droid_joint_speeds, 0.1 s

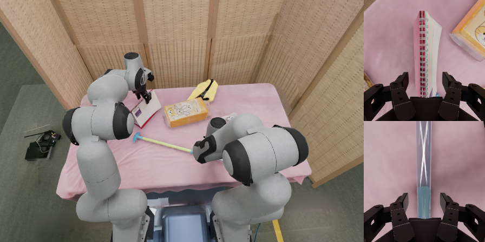R joints 0 -2 15 -166 3 164 74, 333 -164 56, 0 0 -100, -96 29 0, 53. L joints 3 22 -6 -106 3 128 -15, 633 229 168, -1 0 -100, -55 -83 1, 56. Camera -168 -22 1184, 54 2 -84, 1 -100 -1

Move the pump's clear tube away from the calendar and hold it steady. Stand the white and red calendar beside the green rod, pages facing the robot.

[0.01, 0.32, -0.13, 0.04, -0.46, 0.24, 0.34, 0.43, -0.02, 0.13, 0.02, -0.05, 0.00, 0.16, 0.00, 0.40]
